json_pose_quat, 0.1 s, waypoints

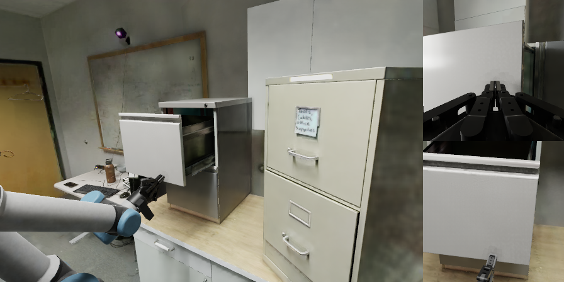R 424 112 377, 90 -9 42, 42 1 -91, 1. Camera -183 -561 739, 81 54 -23, 54 -84 -4
{"arm": {"position": [0.424, 0.112, 0.377], "rotation": [0.579, -0.352, 0.410, -0.610], "gripper": 0.001}}

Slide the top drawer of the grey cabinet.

{"arm": {"position": [0.440, 0.110, 0.379], "rotation": [0.581, -0.350, 0.409, -0.611], "gripper": 0.000}}
